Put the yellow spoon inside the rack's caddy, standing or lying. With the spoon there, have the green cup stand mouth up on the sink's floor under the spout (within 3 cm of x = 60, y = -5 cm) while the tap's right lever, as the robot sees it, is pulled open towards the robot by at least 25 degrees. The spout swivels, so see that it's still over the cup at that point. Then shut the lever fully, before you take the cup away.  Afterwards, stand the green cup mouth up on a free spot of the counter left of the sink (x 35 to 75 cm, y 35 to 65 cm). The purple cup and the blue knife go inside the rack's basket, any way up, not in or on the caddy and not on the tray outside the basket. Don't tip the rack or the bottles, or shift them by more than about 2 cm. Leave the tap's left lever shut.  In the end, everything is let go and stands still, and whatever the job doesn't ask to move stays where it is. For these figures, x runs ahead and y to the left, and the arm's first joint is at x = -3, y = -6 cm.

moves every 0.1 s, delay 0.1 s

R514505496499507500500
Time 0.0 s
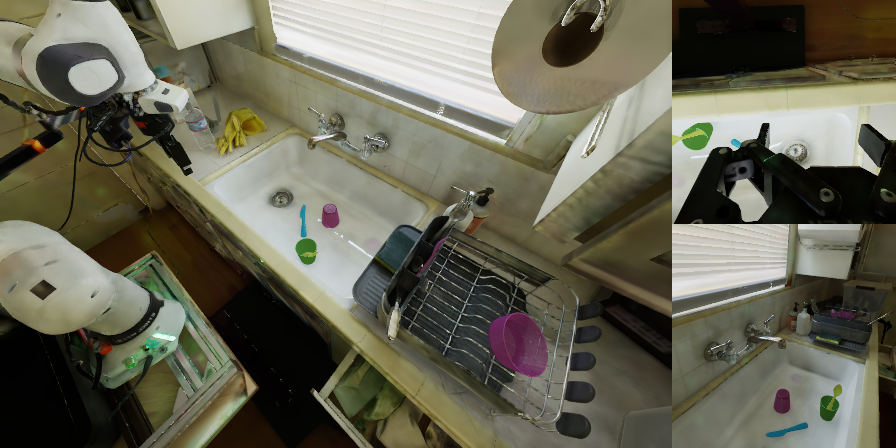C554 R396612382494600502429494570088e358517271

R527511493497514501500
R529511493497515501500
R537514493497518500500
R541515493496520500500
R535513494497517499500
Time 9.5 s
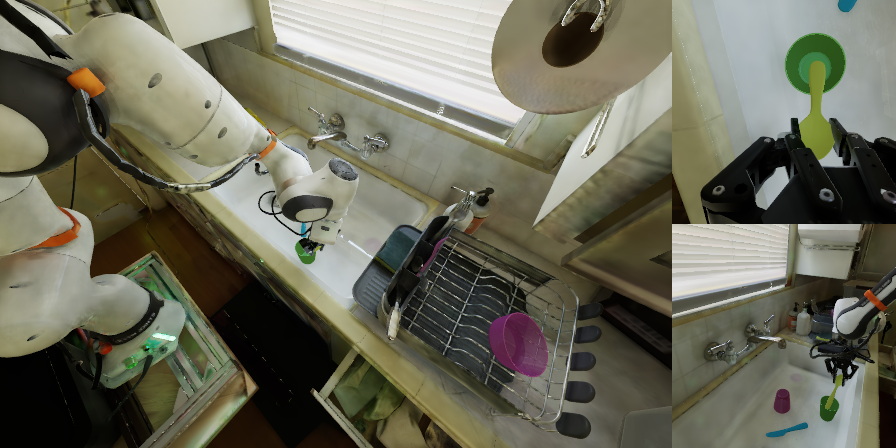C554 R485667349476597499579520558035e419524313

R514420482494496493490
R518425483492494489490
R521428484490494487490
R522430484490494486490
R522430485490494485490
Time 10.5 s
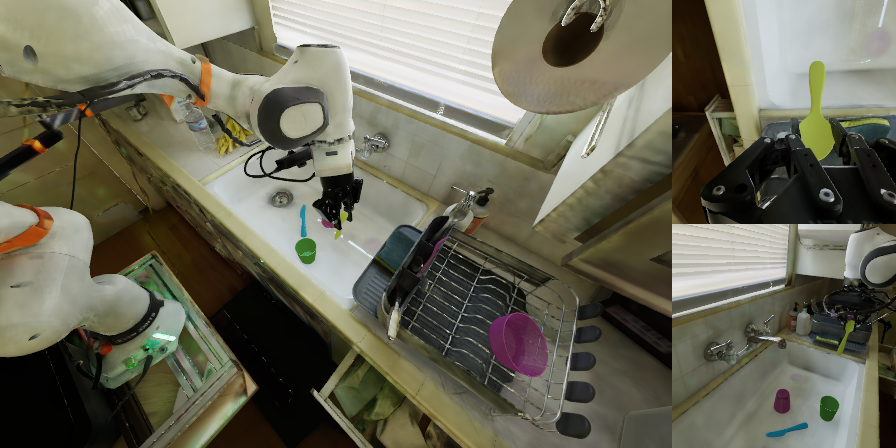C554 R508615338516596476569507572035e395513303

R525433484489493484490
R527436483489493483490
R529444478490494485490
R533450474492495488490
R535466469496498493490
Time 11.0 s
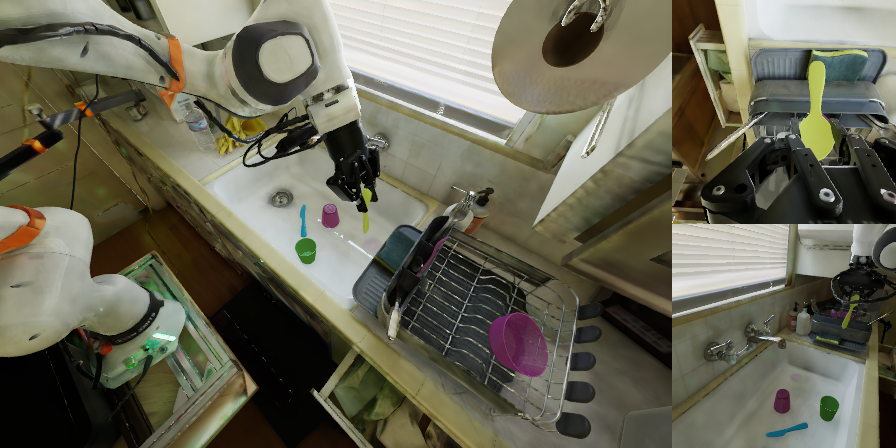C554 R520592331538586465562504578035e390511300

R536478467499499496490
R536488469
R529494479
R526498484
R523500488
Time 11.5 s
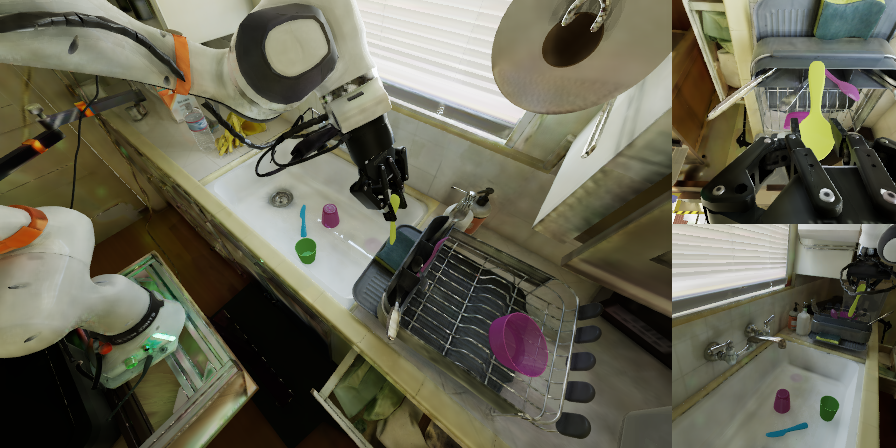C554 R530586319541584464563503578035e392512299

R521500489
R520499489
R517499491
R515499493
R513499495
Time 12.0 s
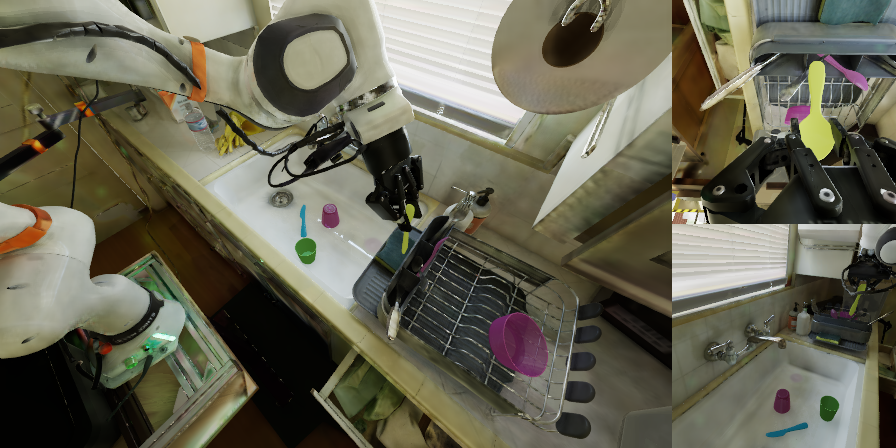C554 R535587314541584464562503578035e395512300

R513499495
R513499495
R512499495
R510499498
R508499500
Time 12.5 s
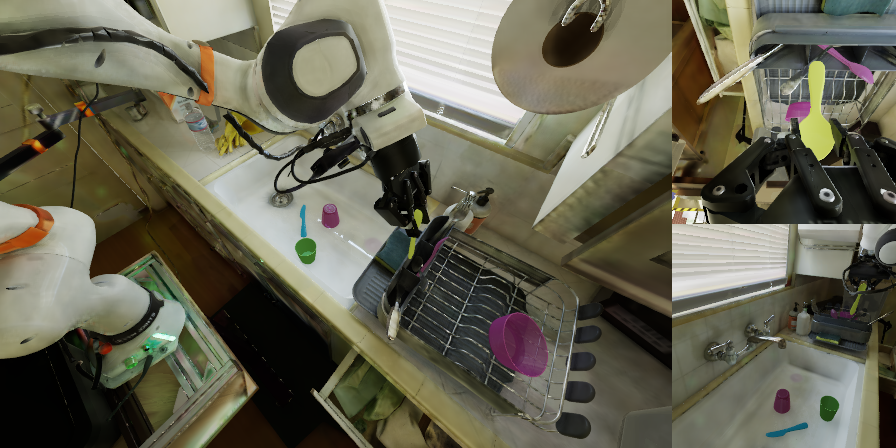C554 R538587311541583463562504578035e397513300

R506499502
R505498502
R505498502
R504499502
R503500502
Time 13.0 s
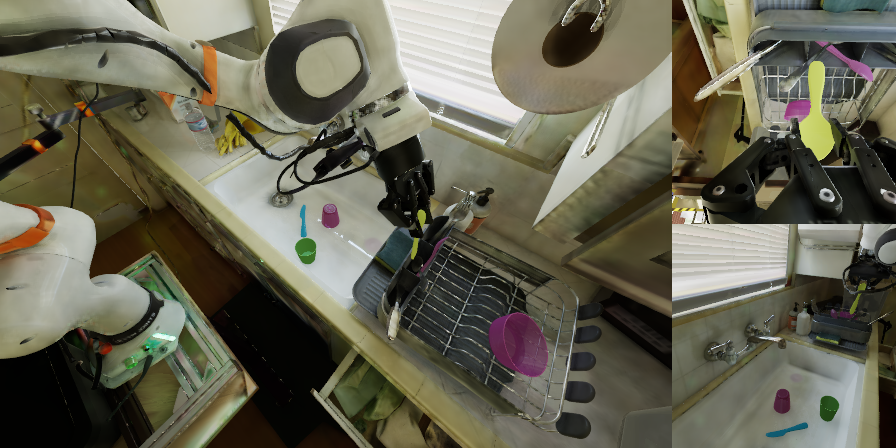C554 R539586312542584464562503579035e398513300

R501501501
hold
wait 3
R500511501
R500523502
R501533503500500499490
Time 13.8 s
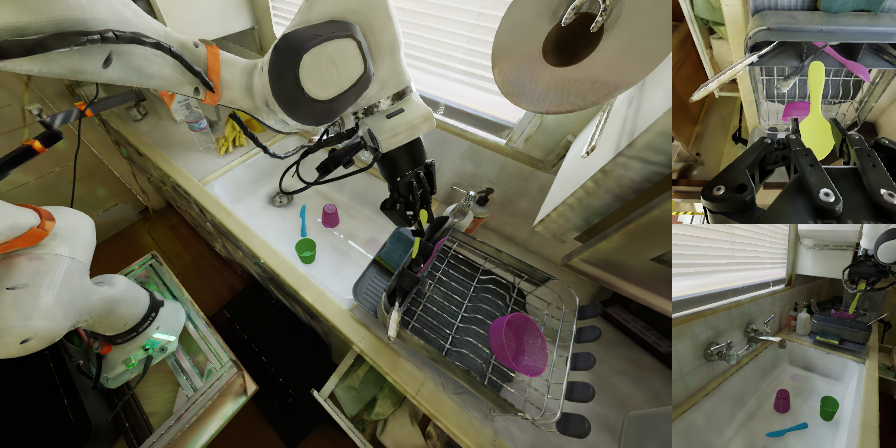C554 R540588312541584465561502579035e399513300

R500540502
R500542500
R500541498499502498490
R500537497499502498490
R499532497499502497490
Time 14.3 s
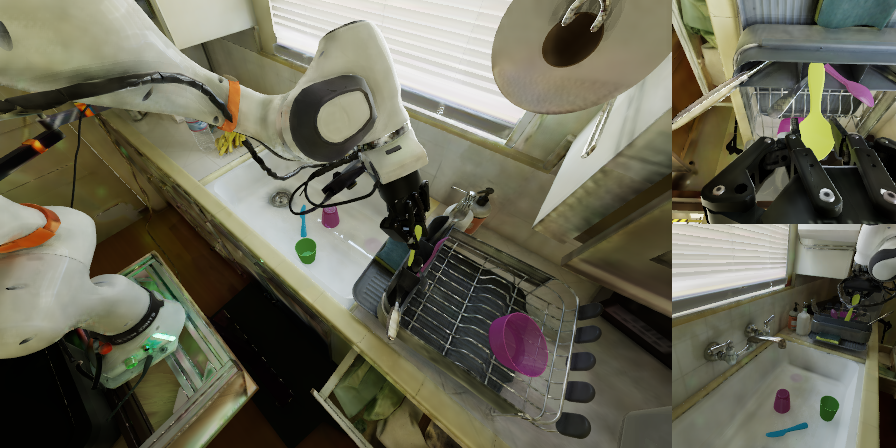C554 R541603313541585466561502580035e404515302

R499526498499501497490
R497517498
R497513498
R497511498
R497511498
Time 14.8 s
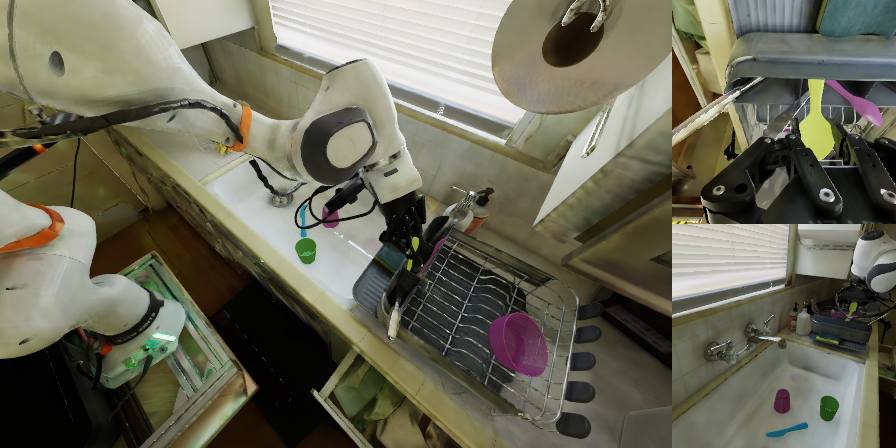C554 R542610313541585466560502580035e407516303

R496512498
R496512498
R496512498
R497512498
R496509498
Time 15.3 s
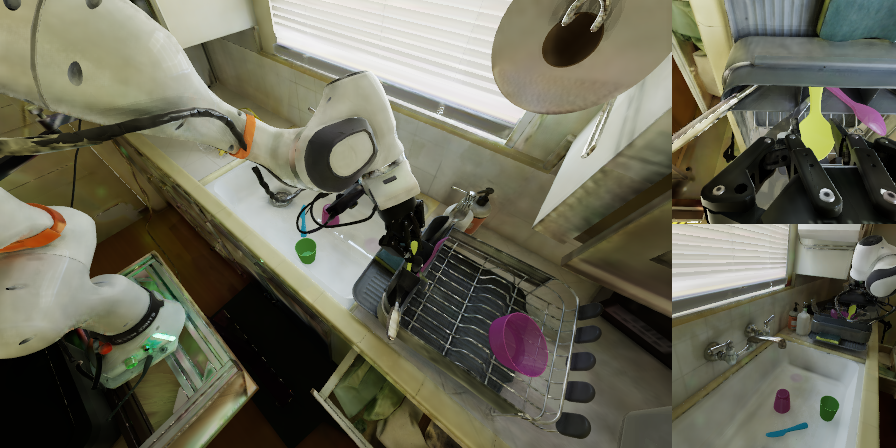C554 R543614313541585466561502580035e409516303

R496506498
R496503498499501498523
R495501498499501498523
R495501498499501498523
R495501499499501499515
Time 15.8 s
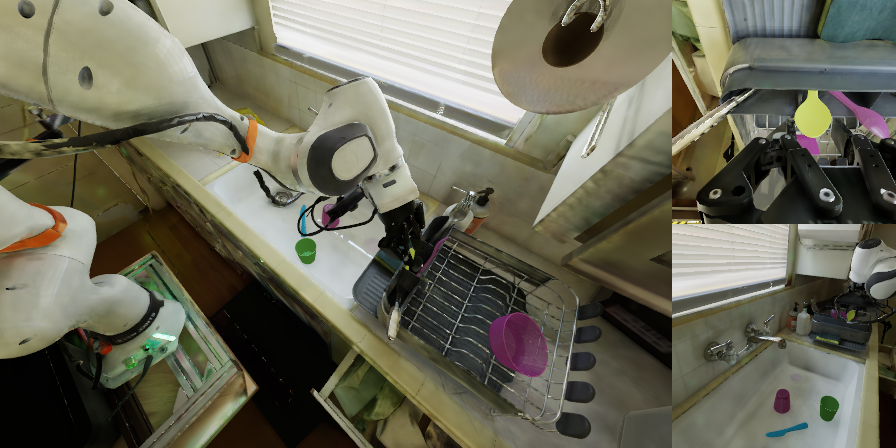C554 R543615313542584465561502579051e409517303

R495500500500501499506
R496499500
R497498501
R497497500
R498497501
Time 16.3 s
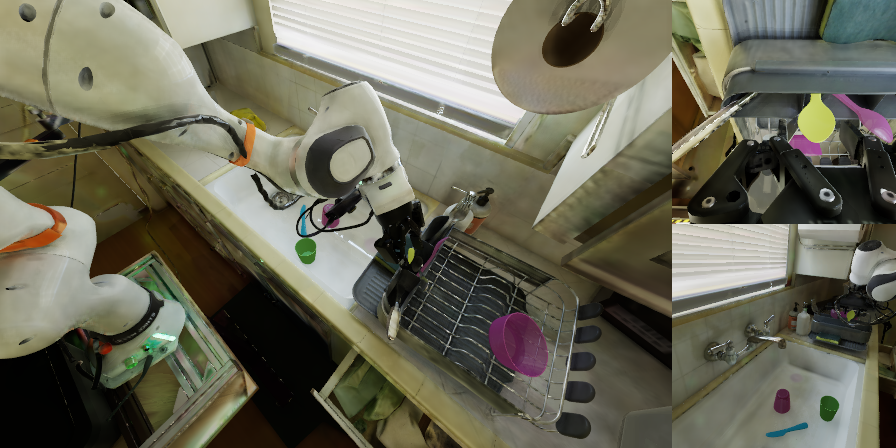C554 R542616313542584465562502579058e409516303

R499499501
R499500501
hold
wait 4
R495479505
R490457509
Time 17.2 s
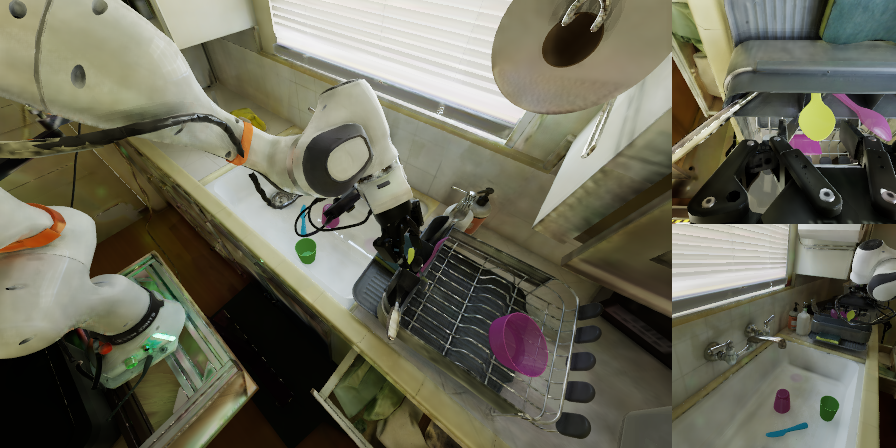C554 R542615313543583465561501579058e407516303

R482458515500494504500
R476467518500487509500
R470487520500482513500
R467505520500479515500
R465515521500477516500
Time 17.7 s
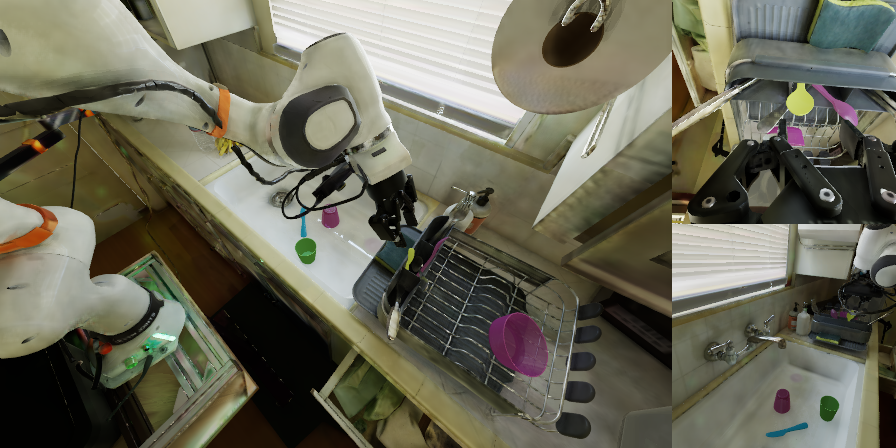C554 R536604321542586473549504587058e400513301

R464518523500476516500
R465517524501476516500
R466516525501476515500
R466515525501475515500
R466515525501475515500
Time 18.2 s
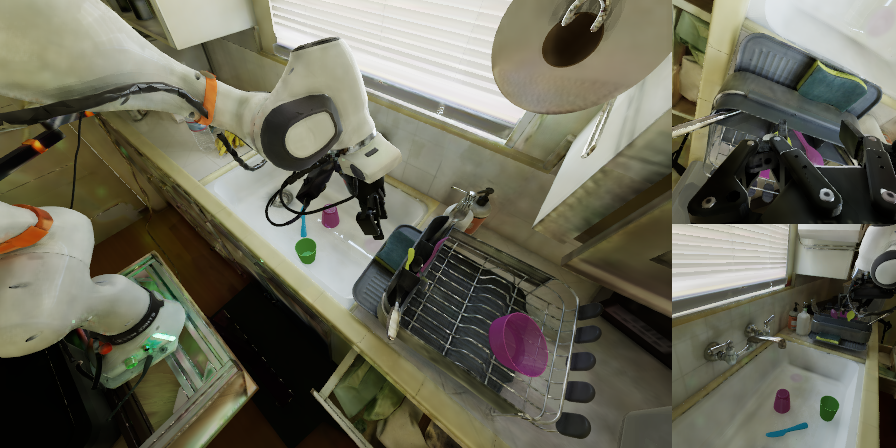C554 R524611330533593484520510598058e396512301

R465515524501475515500
R466515524501475515500
R466515524501476515500
R467516524501476515500
R468517525502475515500
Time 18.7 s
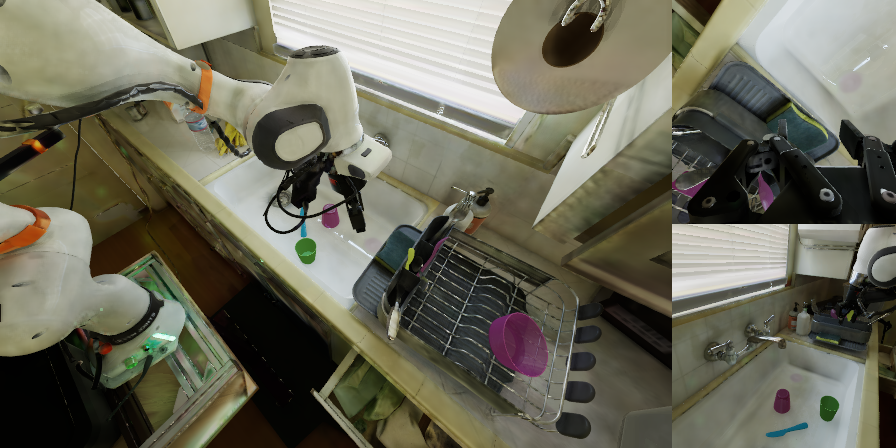C554 R513618340520598493488510599057e395512301

R470518525502475516500
R472520525502475516500
R475522526502475516500
R477526529503476512486
R478528531504477508486
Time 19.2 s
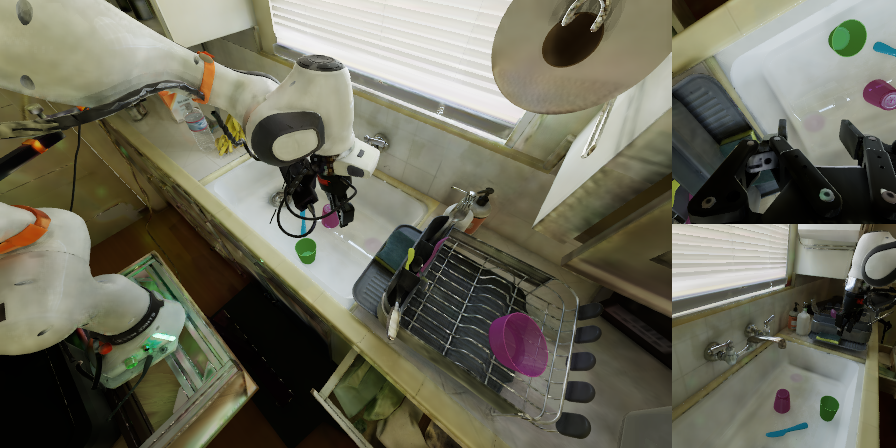C554 R501625349505600498457504590054e396513303

R482524527504481505489
R482526527505482502500
R484528529506482499500
R485528528507483498500
R484531529507483498500
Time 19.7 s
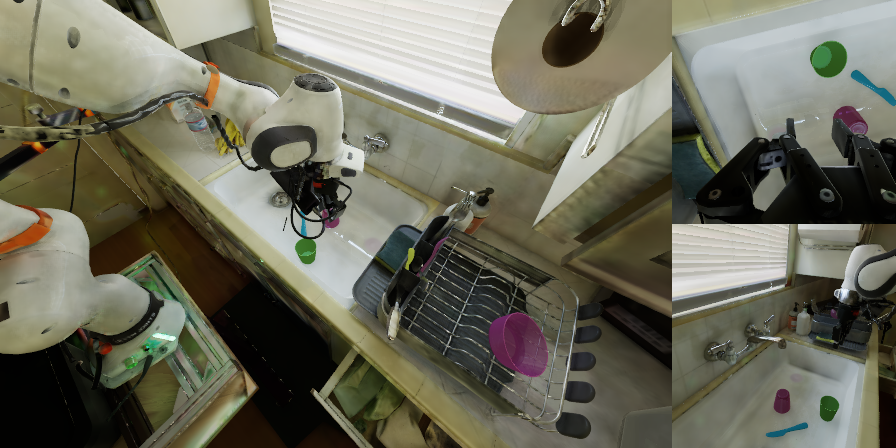C554 R493635358503600503437499578043e399514306

R484533529507482498500
R486532527507483498500
R487534528507482498500
R488536528507482497500
R489535527507483497500
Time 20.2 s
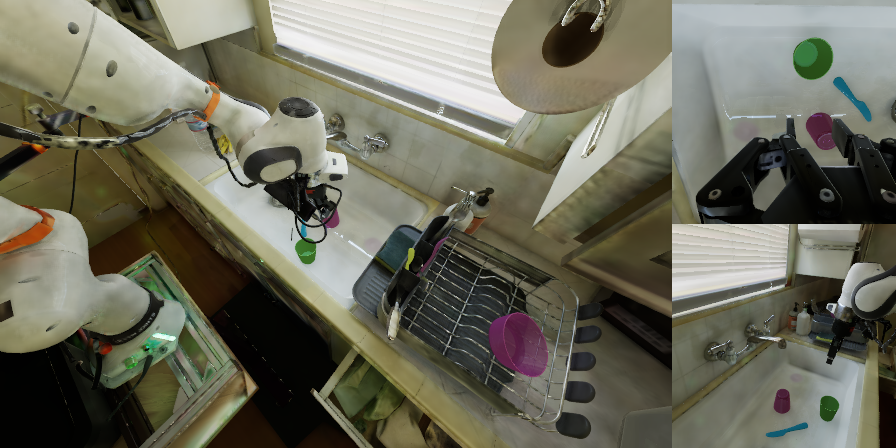C554 R486646368504599510422496562043e401515309

R489536528507483497500
R489537529507482497500
R490535528507483497500
R490537528507483497500
R490538528507482497500
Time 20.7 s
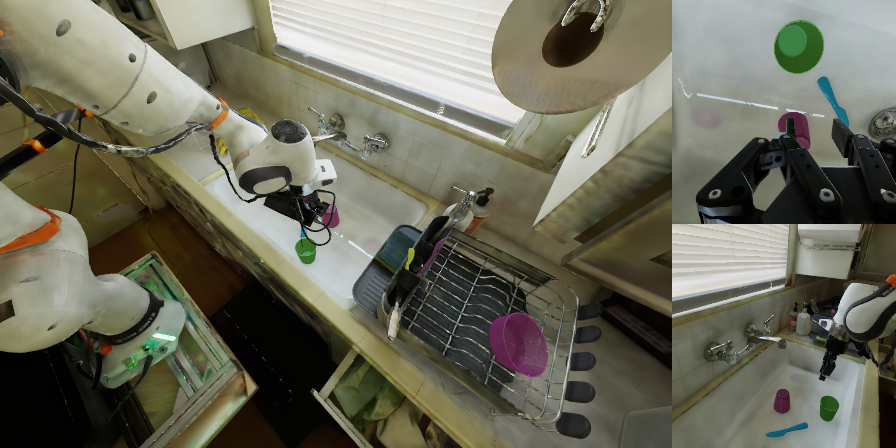C554 R479659378503598519410495543043e407518315

R491536526506483497500
R492538526506483497500
R493538527506483496500
R495537526507484497500
R496538528507484497500
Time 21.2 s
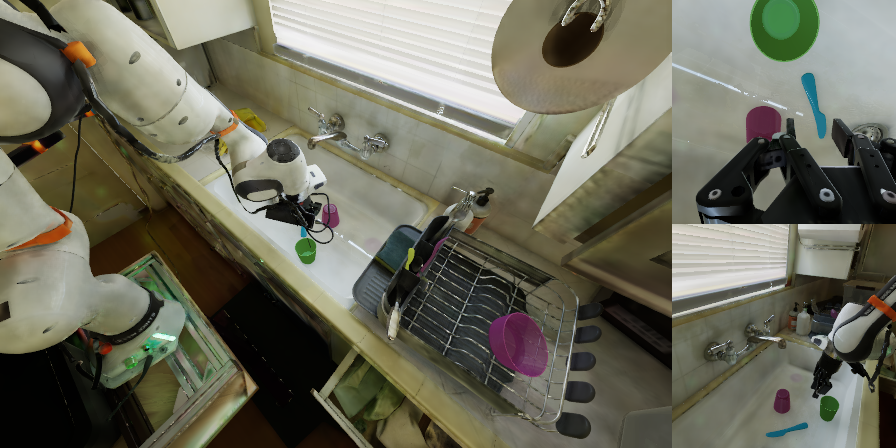C554 R471671387502597525402496521043e415524321

R496539530507483497500
R498537530507484497500
R498539531507485497500
R500537529507487498500
R502535527507489498500
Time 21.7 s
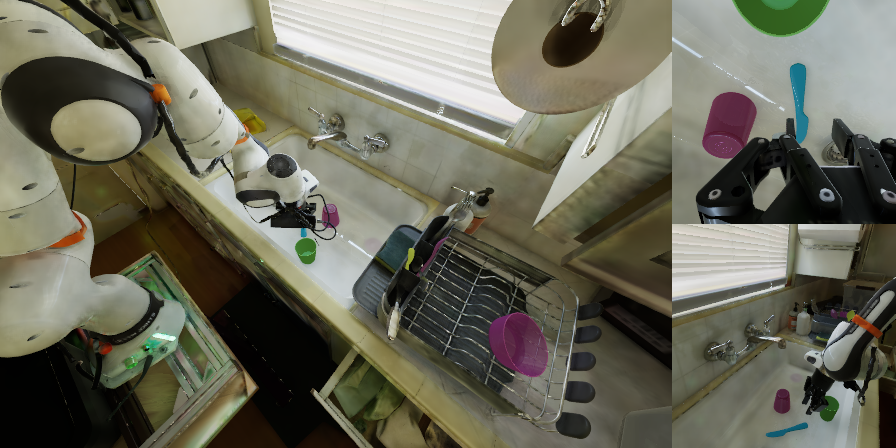C554 R466684396499595531400499499043e426532324

R506526520506493499500
R508523517504496499500
R510520514503499499500
R510519514
R509518513
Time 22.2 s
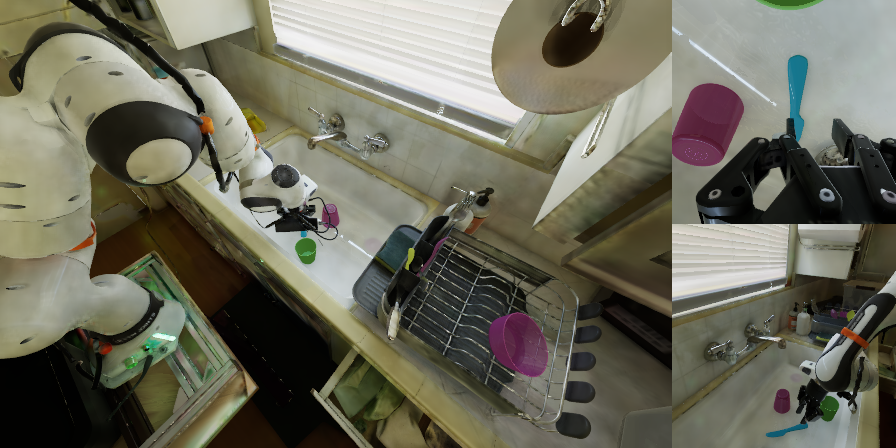C554 R465691400497594534400499494043e434539326

R508517513
R508516512
R507515512
R508515511
R508514510
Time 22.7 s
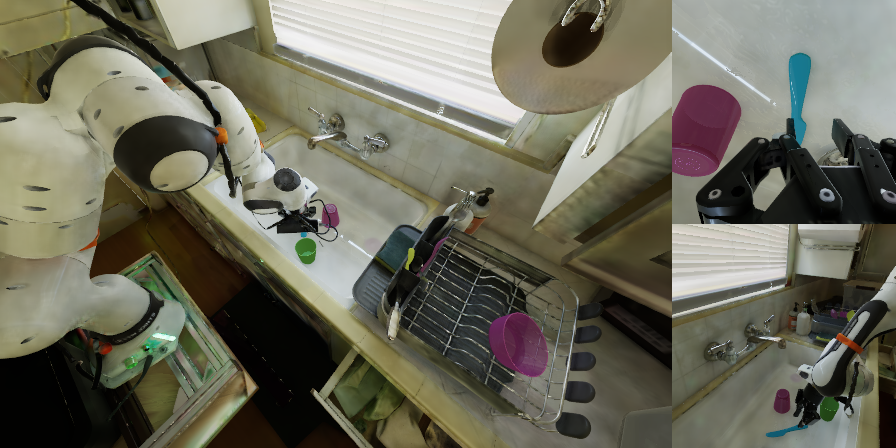C554 R464695402497594534400499494043e436543327

R508511509
R509509507
R509507506
R509506505
R509506505
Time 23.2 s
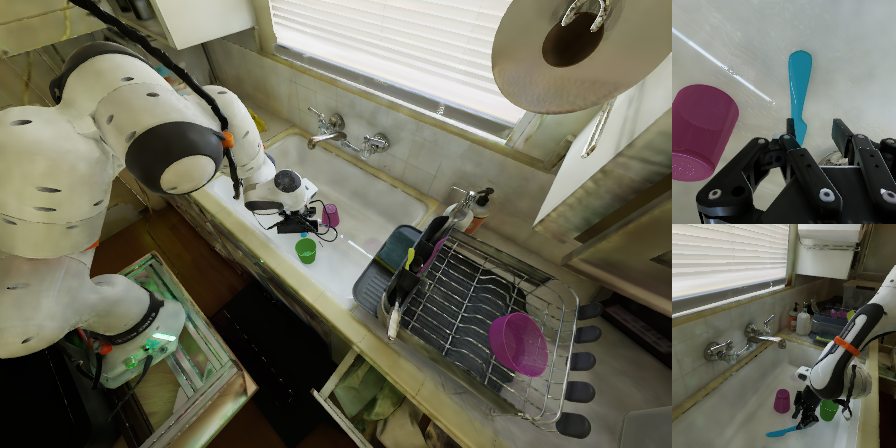C554 R464696403496594535400498494043e438545328

R509506505
R507506504
R505505502
R503503501
R502501500
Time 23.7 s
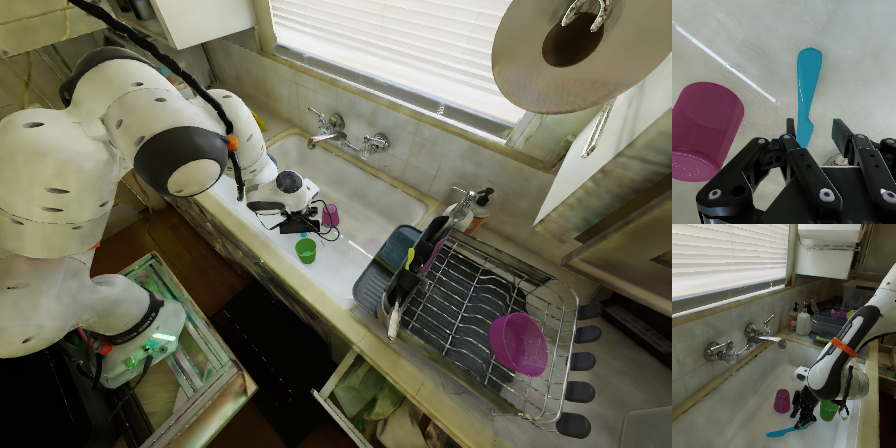C554 R466698404498594535400500494043e438546328

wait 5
R499499499
hold
hold
hold
R499506502500505500500
R500513506500510500500
R499518506500510500500
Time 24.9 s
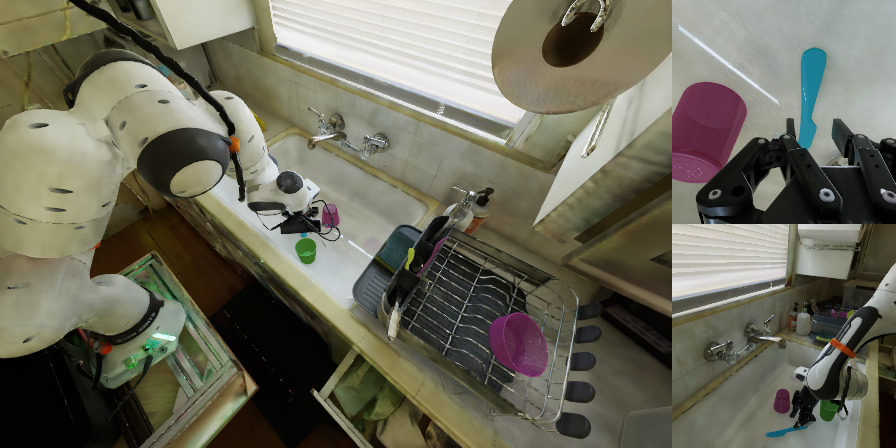C554 R467699404499594535400501496043e439548329

R498523507500507501500
R500525506500505501500
R503525506501504501500
R504519505501504501500
R504513505501503501500
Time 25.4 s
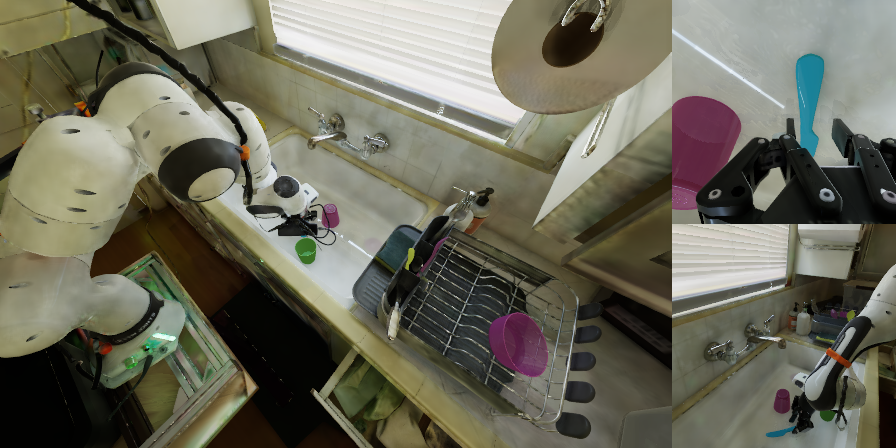C554 R466705405501594535400501500043e441553332

R503507505
R503504504
R503503504
R502503503
R501503503500502501460
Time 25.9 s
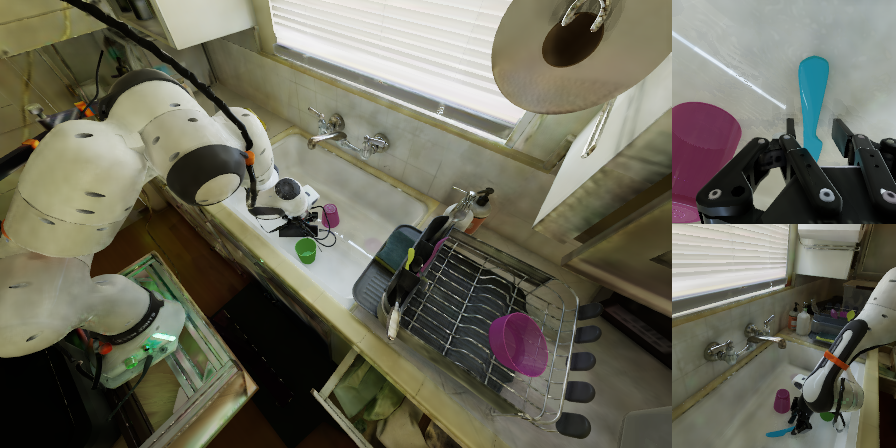C554 R467707406501594535400501501043e442555332

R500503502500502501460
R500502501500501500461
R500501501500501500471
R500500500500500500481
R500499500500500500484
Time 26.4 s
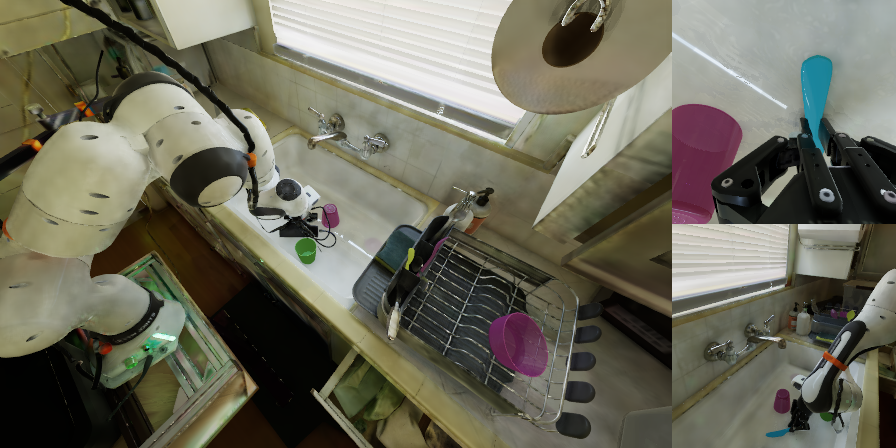C554 R467707406501594535400500502016e442555332

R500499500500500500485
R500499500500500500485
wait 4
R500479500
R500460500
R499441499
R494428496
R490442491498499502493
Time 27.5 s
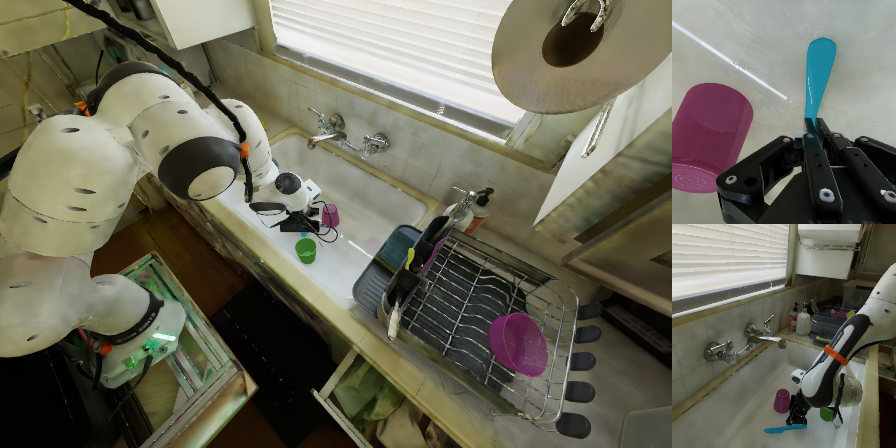C554 R470697409503593537400502503000e439550332

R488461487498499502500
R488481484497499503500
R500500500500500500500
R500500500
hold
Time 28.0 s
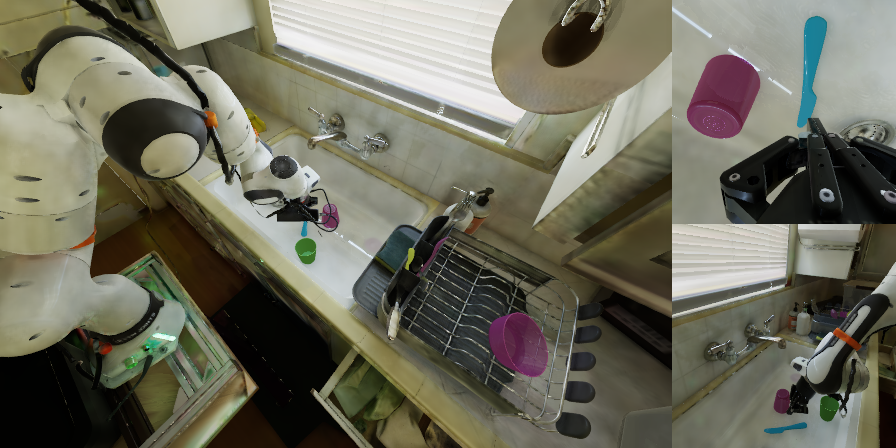C554 R470687409504593537400503503000e432540330

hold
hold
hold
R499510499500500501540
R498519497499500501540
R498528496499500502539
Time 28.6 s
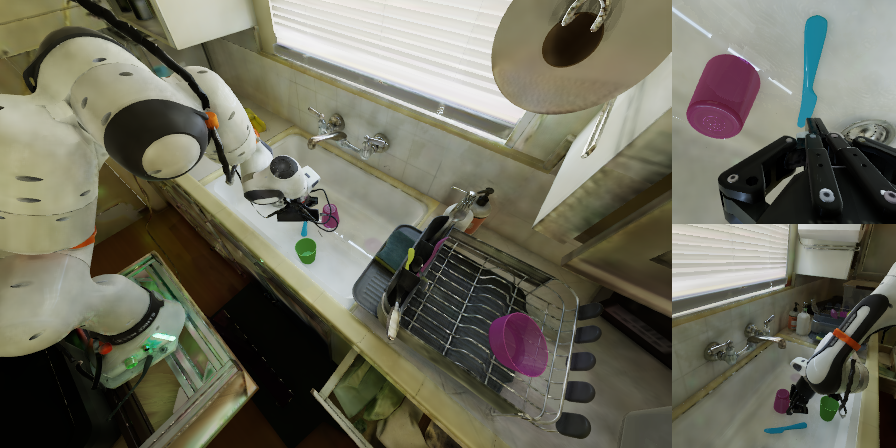C554 R469689409504593537400503503013e434542330

R499534495499500502530
R501536495499500501521
R503534496499499501511
R504527497
R504522499
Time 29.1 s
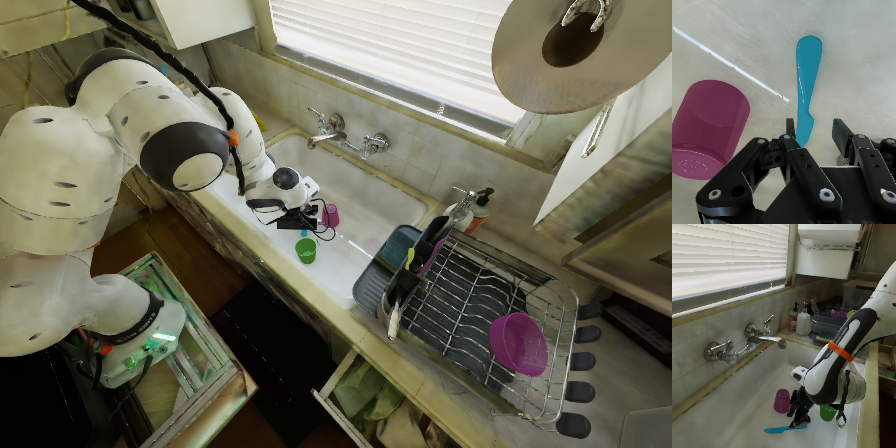C554 R468700407502594535400500505043e438549332

R504518501
R504516501
R504512500
R504511500
R504510500
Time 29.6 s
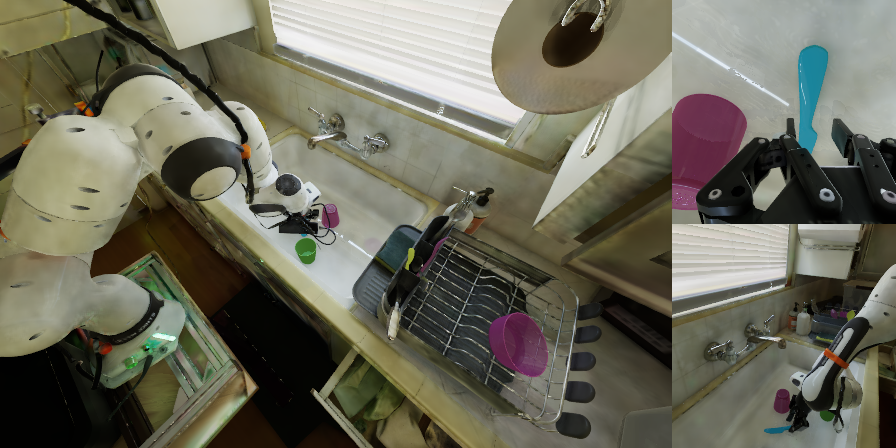C554 R468705408502594535400500505043e441554333

R504511500
R504512499
R503511499
R503508499
R503505499
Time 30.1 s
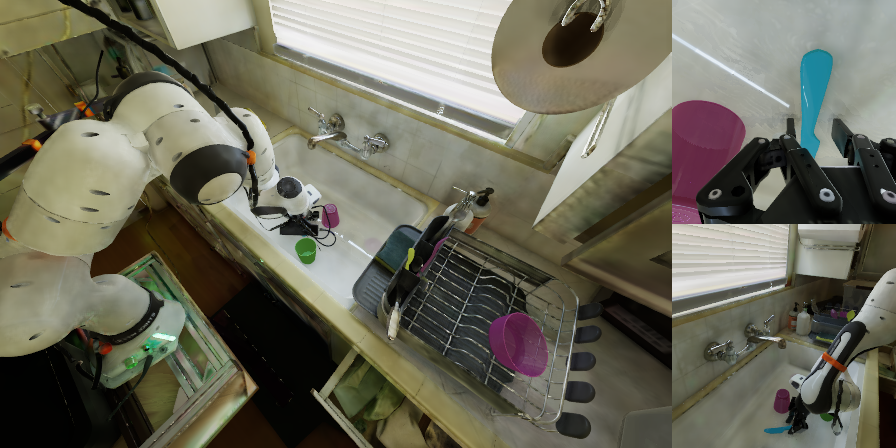C554 R468708408502594535400500505043e442556334

R503503499
R503502499
R503502499500498499460
R502502499500499500460
R500502498500499500461
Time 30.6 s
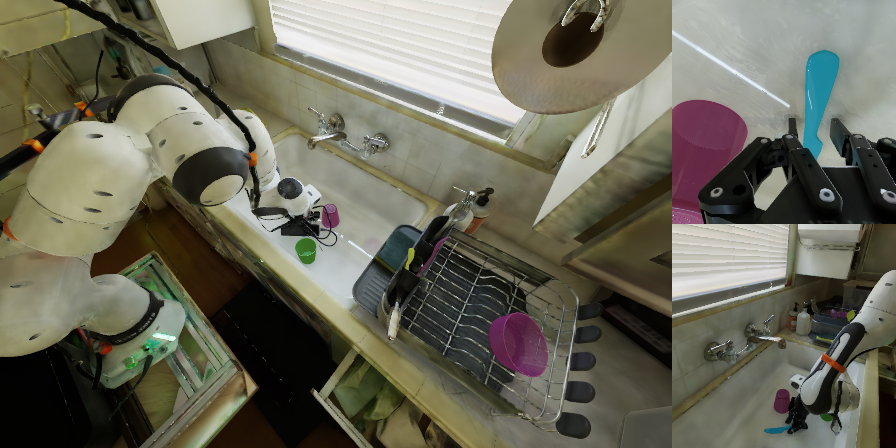C554 R469708408503593535400501503029e442557334

R498503498500499501471
R498503497500500501481
R498503497500500501485
R498503497500500501485
R498503497500500501485
R498503497
R498503497
R498503497
R498503497
R498503497
R498503497
R498503497
R498503497
R498503497
R498503497
R498503497
R498503497
R498503497
R498503497
R498503497
R498503497
R498503497
R498489497
R499474498
R498452493
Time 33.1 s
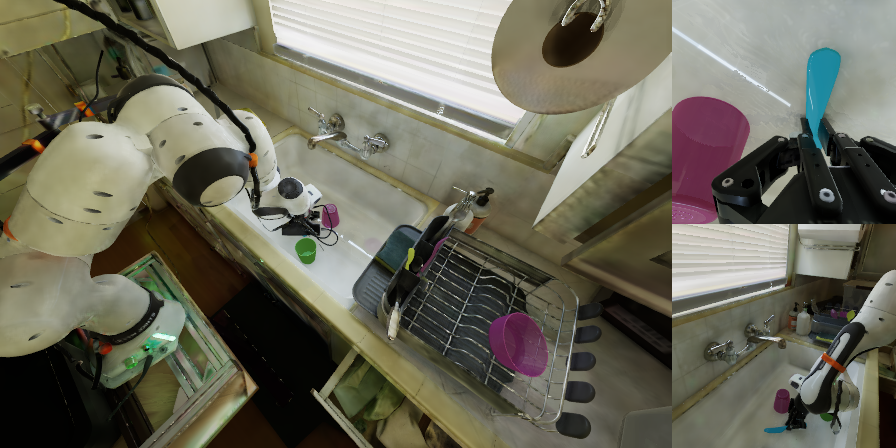C554 R470707408503593536400502503015e441554332

R497431488
R496416479
R493430479499501503490
R493429472498502503490
R499432465498505503490
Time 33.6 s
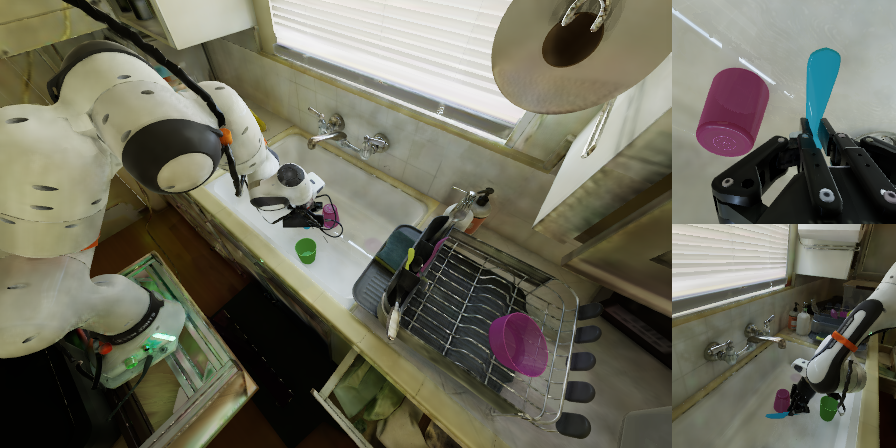C554 R473688405503593537400503501015e435541326

R506430460498508503490
R515429454498511503490
R520430452498512503490
R521431451498512503490
R521433452499512503490
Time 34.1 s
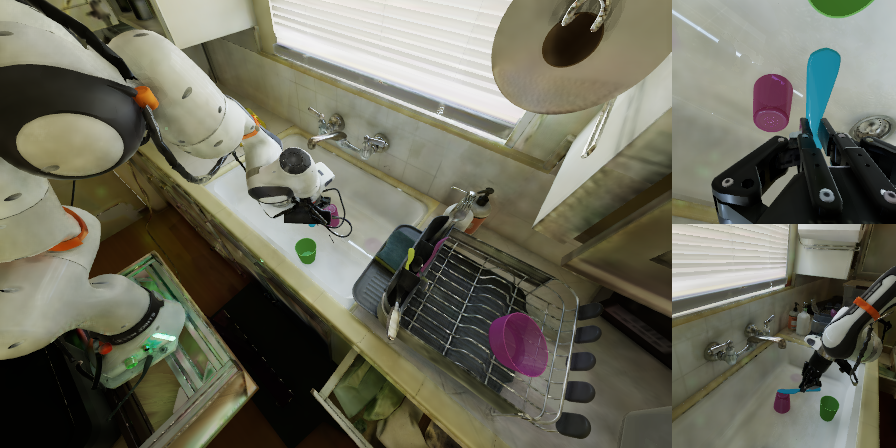C554 R484667391506593535401502510015e422526316

R521435452499513503490
R521436454499513502490
R521436455499513502490
R521437457499512502490
R523436458499512503490
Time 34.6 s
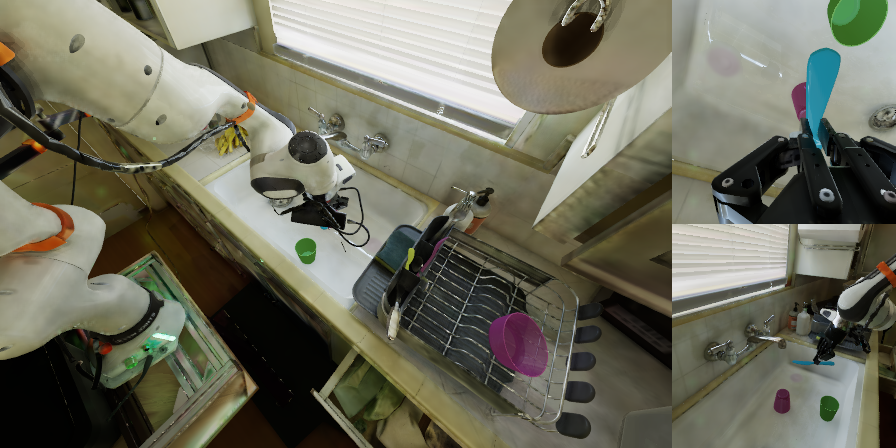C554 R498647373511594534403503524015e410518308

R525436459500512503490
R527436460500512503490
R527437461500512502490
R528438462500512502490
R528439464500512503490
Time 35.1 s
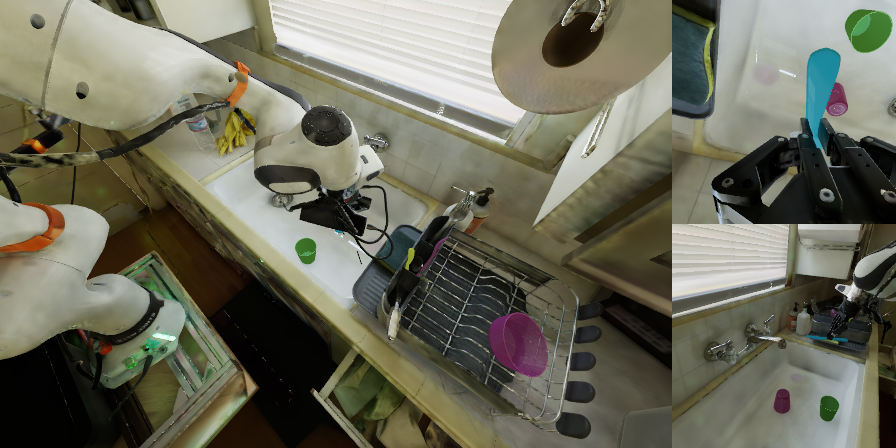C554 R512626356515594531407503536015e401514303

R529442463500512503490
R531444462500512503490
R529452466501511503490
R526460470502510502490
R524466475502509502490
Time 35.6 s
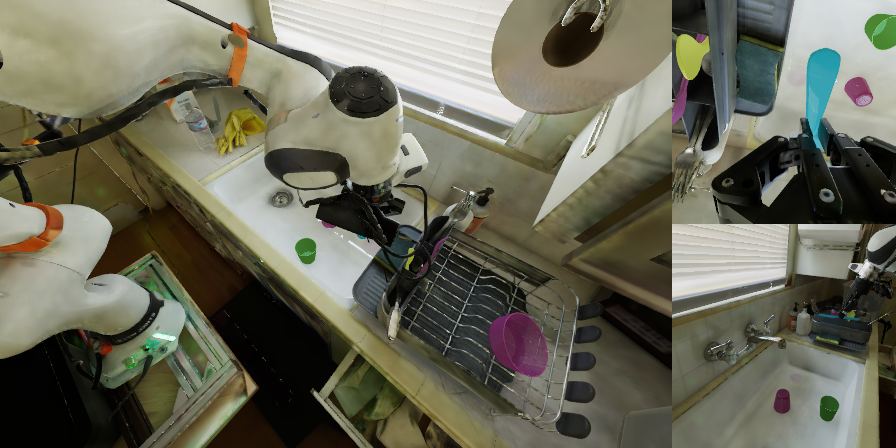C554 R526609339519594529412503548015e400513300

R516476486502507503490
R518480486502506503490
R521480484503507502490
R525479478503508502490
R519481484503506502490
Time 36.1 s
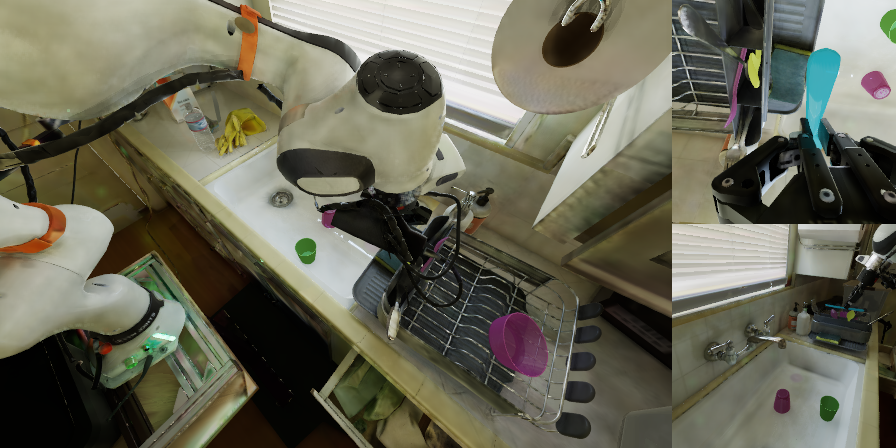C554 R534603329523593529416504555015e404514299

R521483483503506502490
R523483483503506502490
R527483479504507501490
R521485485504506502490
R522490485504506502490
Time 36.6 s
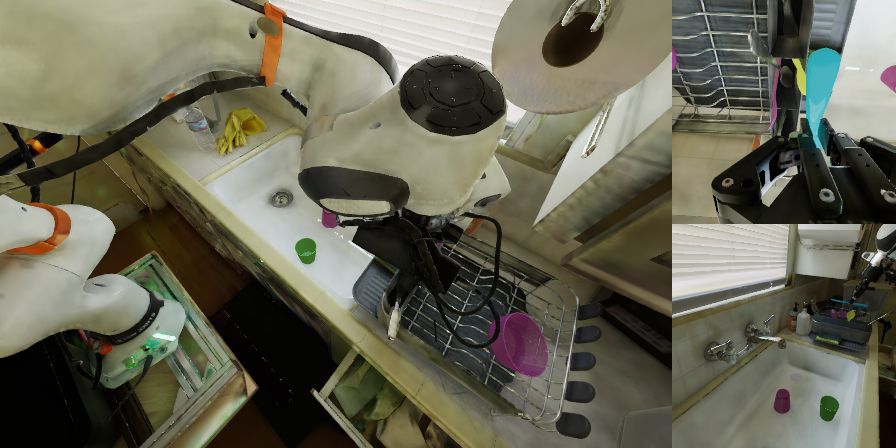C554 R544600317526592528420504560015e410516296

R524495485505505501490
R529498482505506501490
R523496489505504501490
R523503490506503500490
R524508492506501500490
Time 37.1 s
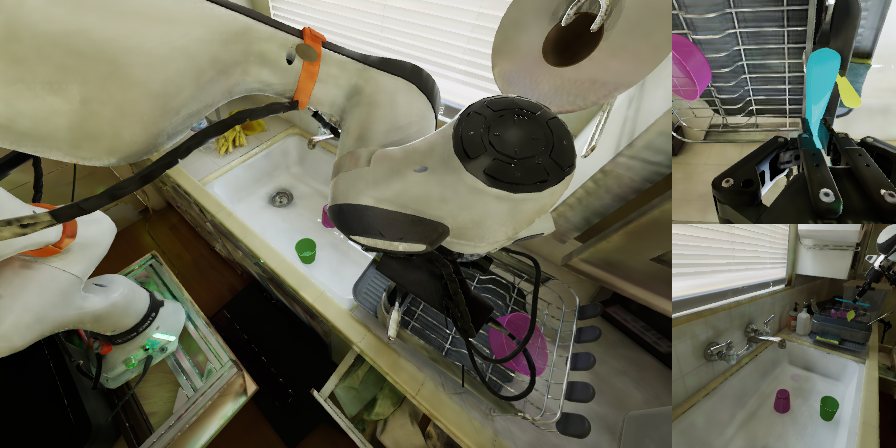C554 R553603307527592527424503565015e417520294

R526514490506499499490
R522509494506499498490
R524512494506499498490
R526514493506499497490
R530517491506500496490
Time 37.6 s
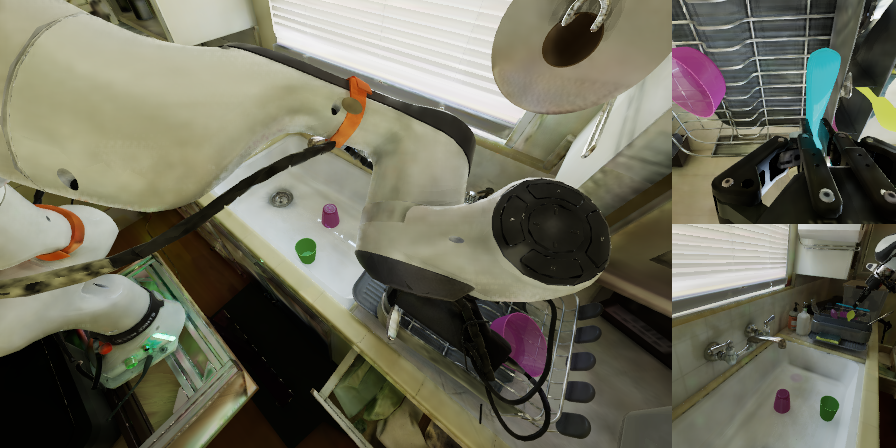C554 R559613300527591530424501565015e425525291

R525511495505500496490
R526514495505500496490
R527516495505500496490
R529519494506500496490
R525512497505500496490
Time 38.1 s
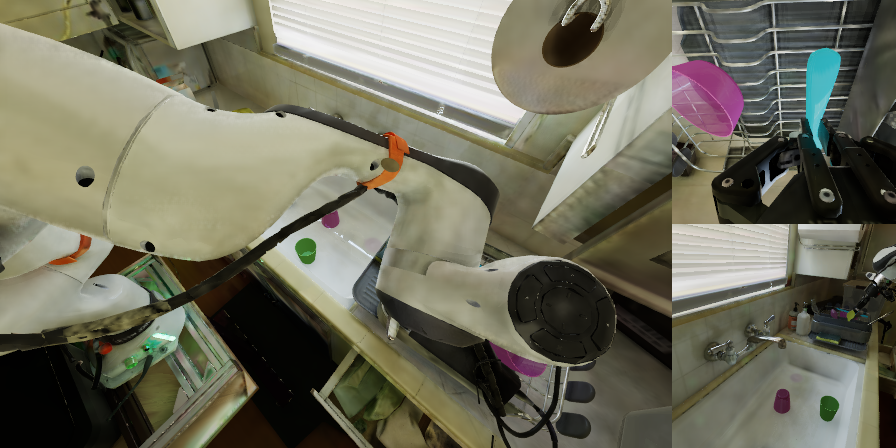C554 R565624293528590533423501564015e433531288

R521518501504500497490
R517522507502500498490
R515525510
R513518512501500499490
R511515513
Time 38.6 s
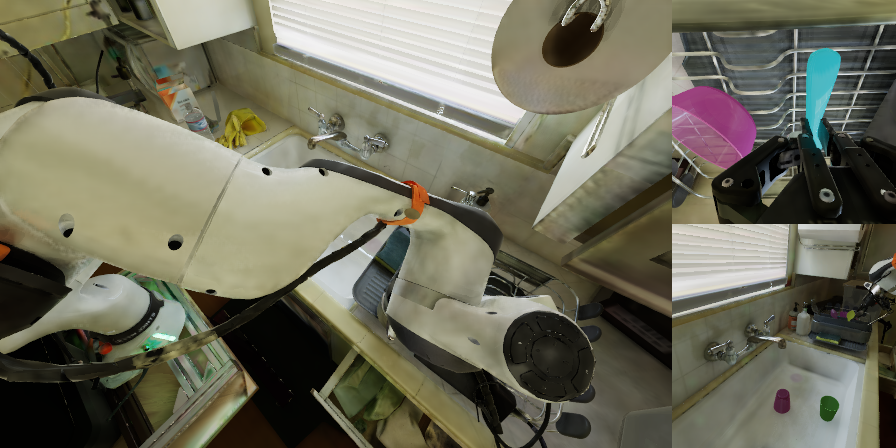C554 R568638290527591533423500564015e439538286

R510510514
R509507514501501498490
R508504514
R507500514
R507498514
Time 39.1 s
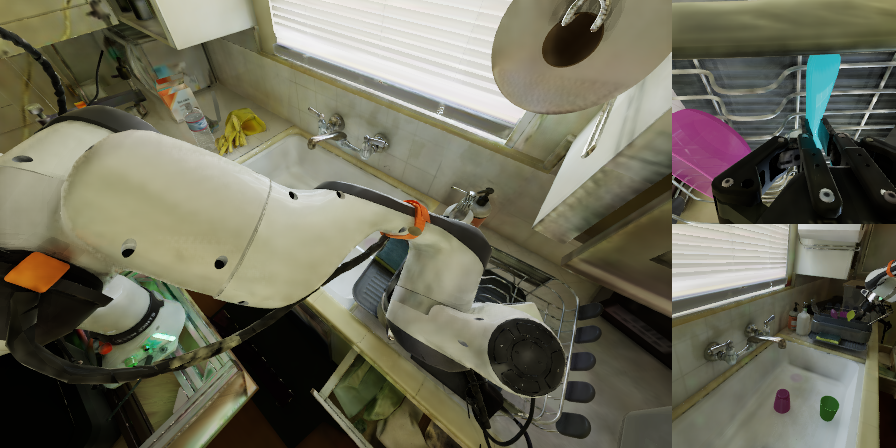C554 R569645290526591532423500564015e443541286

R507497513
R507497513
R507498513
R506498513
R506495513
